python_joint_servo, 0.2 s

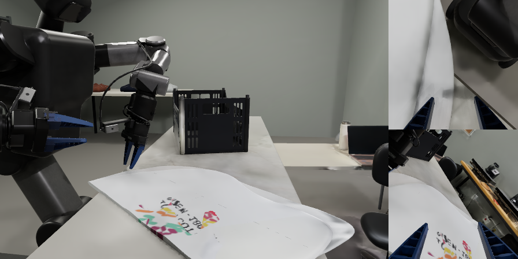R joints -31 -120 104 -133 -55 -66 -143, 244 -258 189, 74 66 -15, 55 -46 70, 60. L joints 85 176 89 -110 -77 -57 -33, 245 2 29, -24 -22 -95, -69 72 0, 46. Camera 590 -854 337, -14 97 -21, 99 15 0
right.servo_j([-0.549, -2.098, 1.818, -2.321, -0.961, -1.155, -2.487])
right.gripper.move(0.060)
left.servo_j([1.491, 3.071, 1.551, -1.919, -1.338, -0.999, -0.584])
left.gripper.move(0.046)

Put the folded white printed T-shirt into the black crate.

left.servo_j([1.506, 3.078, 1.546, -1.907, -1.342, -0.991, -0.563])
left.gripper.move(0.045)
